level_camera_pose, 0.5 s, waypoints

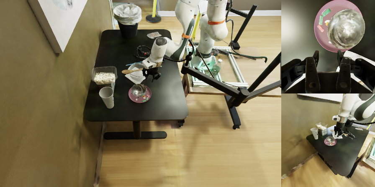R 69 887 795, -15 99 1, -96 -15 24, 44. Camera 1037, 0 80 60, 100 0 0
R517722449485599501404485524044

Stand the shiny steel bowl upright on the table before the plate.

R513735445483599500401483501045
